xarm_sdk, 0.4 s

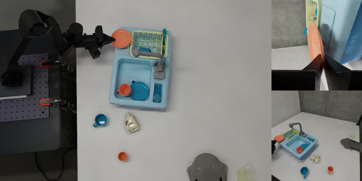R 444 172 123, 96 10 -27, -27 0 -96, 1. Camera 519 -348 1207, 1 24 -97, 100 -8 -1
arm.set_servo_cartesian([443.9, 171.6, 122.6, -105.7, 1.5, -84.7])
arm.set_gripper_position(13)

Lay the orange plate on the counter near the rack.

arm.set_servo_cartesian([443.9, 171.1, 108.7, -105.8, 1.3, -84.5])
arm.set_gripper_position(0)
